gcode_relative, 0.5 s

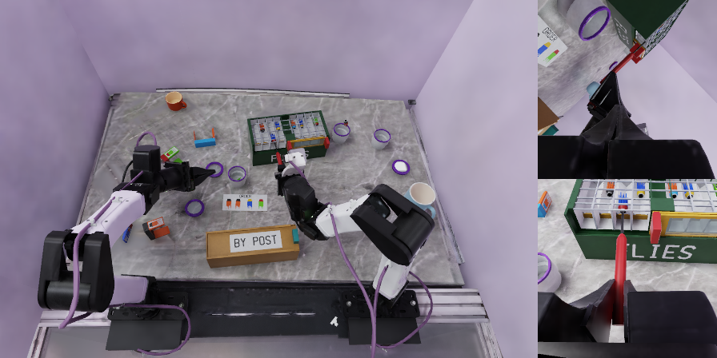R 368 -54 107, 96 20 -20, 20 -98 0, 12. L 332 159 161, 59 -59 -55, 71 6 70, 0. Camera -164 16 965, 51 -3 -86, -1 -100 2

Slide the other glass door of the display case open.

T1 G91 G1 X5.6 Y1.9 Z-1.0 A0.2 B0.2 C-0.5 S0.0
